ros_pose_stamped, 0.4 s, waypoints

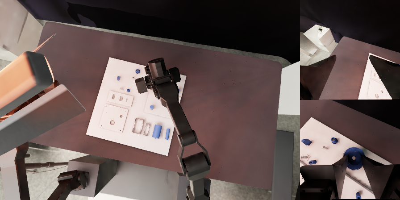R 488 -18 60, 45 21 -87, 42 -91 0, 30. L 352 362 302, 75 23 -63, 31 -95 2, 85. Camera 221 -38 965, 17 3 -98, 13 -99 -1
right_pose: {position: {x: 0.4882, y: -0.0184, z: 0.0604}, orientation: {x: -0.944, y: -0.209, z: -0.251, w: 0.055}}
right_gripper: {position: 0.0301}
left_pose: {position: {x: 0.3517, y: 0.3619, z: 0.3021}, orientation: {x: -0.890, y: -0.144, z: -0.428, w: 0.058}}
left_gripper: {position: 0.0849}

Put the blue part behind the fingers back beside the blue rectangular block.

right_pose: {position: {x: 0.4929, y: -0.0766, z: 0.0408}, orientation: {x: -0.953, y: -0.159, z: -0.254, w: 0.042}}
right_gripper: {position: 0.0235}
left_pose: {position: {x: 0.3516, y: 0.3620, z: 0.3021}, orientation: {x: -0.890, y: -0.144, z: -0.428, w: 0.059}}
left_gripper: {position: 0.0860}
